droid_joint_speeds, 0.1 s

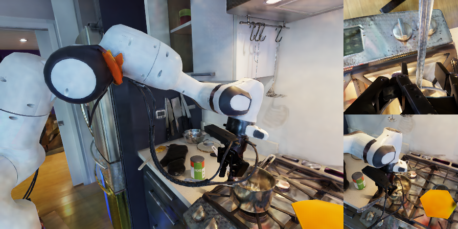R joints -50 33 18 -86 -9 102 3, 513 -363 182, -24 15 -96, 55 83 0, 43. Camera -2 -562 555, 75 62 -24, 62 -78 -7

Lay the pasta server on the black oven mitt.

[0.01, 0.01, -0.01, -0.03, 0.00, 0.04, 0.00, 0.51]
